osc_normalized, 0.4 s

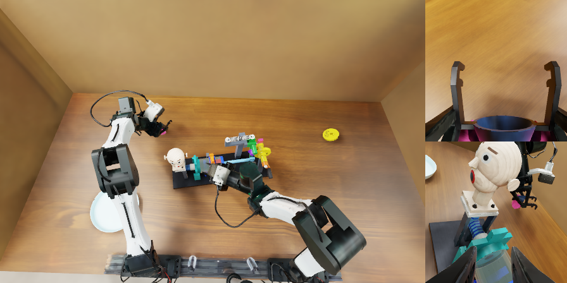R 317 67 140, 44 86 -26, 86 -32 40, 32. L 567 295 54, 50 -47 -73, -64 -77 6, 73. Camera 12 40 895, 49 1 -87, 3 -100 0

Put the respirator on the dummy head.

[0.000, 0.000, 0.000, 0.000, 0.000, 0.000, 0.31, -0.144, -0.190, 0.355, 0.023, 0.091, 0.102, -0.30]
